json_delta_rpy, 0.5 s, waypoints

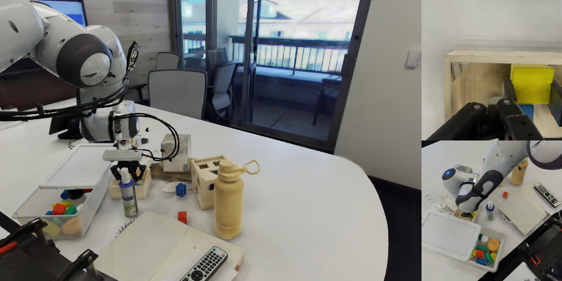R 573 163 37, -16 -8 -98, -52 85 2, 32. Camera 7 -536 648, 78 45 -44, 50 -87 -1

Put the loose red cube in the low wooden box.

{"arm": {"position": {"x": -6.8, "y": -2.2, "z": 28.0}, "rotation": {"roll": 0.0, "pitch": 0.0, "yaw": 0.5}, "grip": 0.54}}
